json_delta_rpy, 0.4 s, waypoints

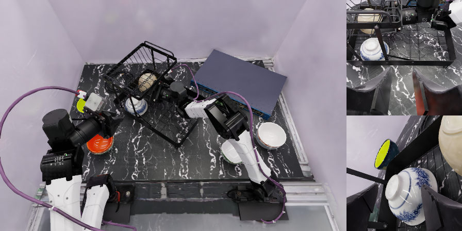R 443 182 101, 48 88 -5, 51 -33 -80, 63. L 209 232 285, 79 -54 -27, -56 -83 0, 31. Camera -126 25 850, 51 2 -86, 0 -100 -2

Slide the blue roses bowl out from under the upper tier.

{"right": {"position": {"x": 22.2, "y": 30.4, "z": -14.2}, "rotation": {"roll": -0.2, "pitch": 1.1, "yaw": -1.3}}, "left": {"position": {"x": -0.1, "y": 0.0, "z": -0.1}, "grip": 0.33}}
